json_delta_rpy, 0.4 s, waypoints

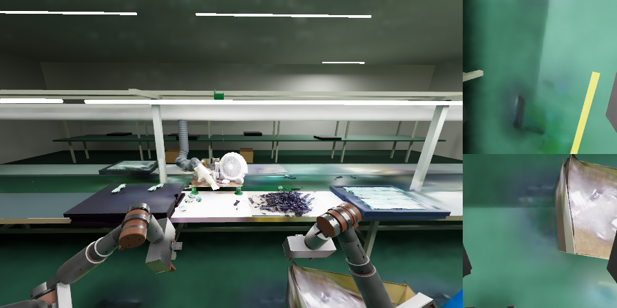R 626 -258 159, 48 -3 -87, 0 -100 4, 72. L 615 231 157, 33 -14 -93, -93 -18 -31, 72. Base. Camera 132 2 692, 97 1 -25, 1 -100 0

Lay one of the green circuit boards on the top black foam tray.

{"right": {"position": {"x": 7.8, "y": 43.7, "z": 24.2}, "rotation": {"roll": 2.0, "pitch": -3.3, "yaw": -6.2}}, "left": {"position": {"x": 9.9, "y": -40.5, "z": 22.1}, "rotation": {"roll": -1.6, "pitch": -4.4, "yaw": -15.6}}, "base": {"forward": 1.6, "left": 0.0, "turn_left": 0.1}}
